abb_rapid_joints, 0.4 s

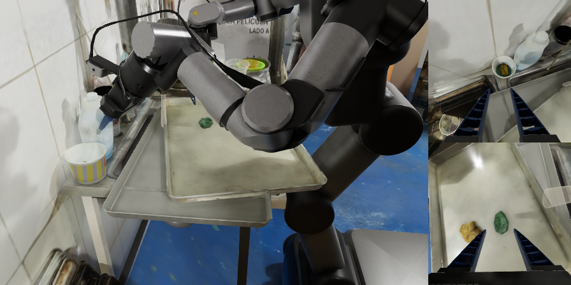R joints -48 -62 46 -79 77 -77 22, 362 -206 264, -16 50 -85, 98 -2 -19, 62. L joints -39 41 -18 -106 -143 -77 -112, 533 185 367, 65 -17 -74, -26 -97 0, 43. Camera 190 879 748, 11 -85 -51, -99 -12 0
T_ROB_R: MoveAbsJ [-47.7,-62.1,46.0,-78.8,76.5,-76.8,21.8], vmax, fine, tool0;
T_ROB_R: g_MoveTo 62.4;
T_ROB_L: MoveAbsJ [-38.7,40.6,-17.7,-105.8,-143.1,-76.7,-112.1], vmax, fine, tool0;
T_ROB_L: g_MoveTo 43.0;

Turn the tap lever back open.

T_ROB_R: MoveAbsJ [-41.8,-62.5,36.1,-89.4,89.5,-75.5,45.9], vmax, fine, tool0;
T_ROB_R: g_MoveTo 63.3;
T_ROB_L: g_MoveTo 43.1;
